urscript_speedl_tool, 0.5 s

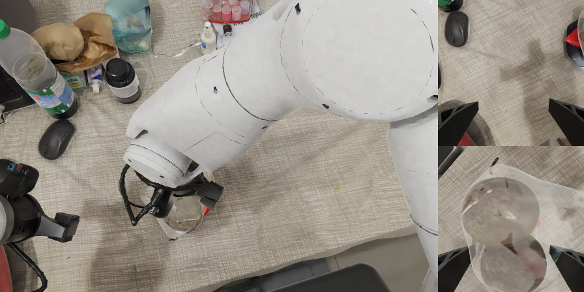R -61 722 183, 0 100 0, -88 0 47, 81. L -288 674 121, 8 97 23, 95 0 -30, 89. Camera 879, 0 94 34, 100 0 0

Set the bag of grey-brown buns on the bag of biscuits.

speedl(in_tool([-0.001, 0.001, 0.019, -0.01, 0.01, 0.00]), a=5) # right
rq_move(36) # right
speedl(in_tool([0.000, 0.000, 0.000, 0.00, 0.00, 0.00]), a=5) # left
rq_move(1) # left
